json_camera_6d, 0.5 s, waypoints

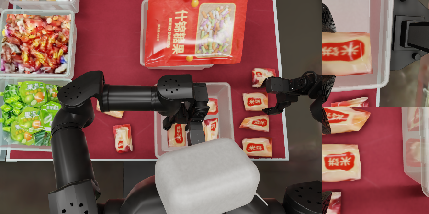R 417 -34 1072, -31 16 94, 0 -99 17, 90. L 58 85 976, -22 45 86, -97 -6 -22, 64. Camera 1124, 0 -17 -99
{"right": {"position": [0.417, -0.034, 1.072], "rotation": [-0.952, -0.054, -0.303, 0.002, -0.986, 0.169], "gripper": 0.090}, "left": {"position": [0.058, 0.085, 0.976], "rotation": [0.051, 0.890, -0.453, -0.974, -0.057, -0.221], "gripper": 0.064}}

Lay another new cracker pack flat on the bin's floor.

{"right": {"position": [0.417, -0.034, 1.072], "rotation": [-0.952, -0.055, -0.302, 0.003, -0.986, 0.169], "gripper": 0.090}, "left": {"position": [0.047, 0.116, 1.086], "rotation": [0.050, 0.887, -0.460, -0.972, -0.063, -0.227], "gripper": 0.059}}
